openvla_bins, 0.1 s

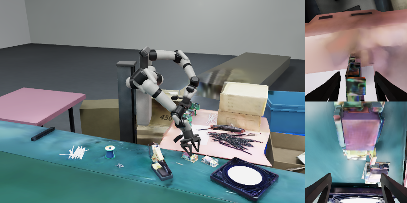R 236 290 1560, 31 95 5, 67 -25 70, 66. L 216 84 1998, -23 87 44, 46 -30 84, 46. Base. Camera 863, 0 -94 -34

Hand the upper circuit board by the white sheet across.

128 126 127 128 128 128 193 127 129 128 128 128 128 130 128 128 128
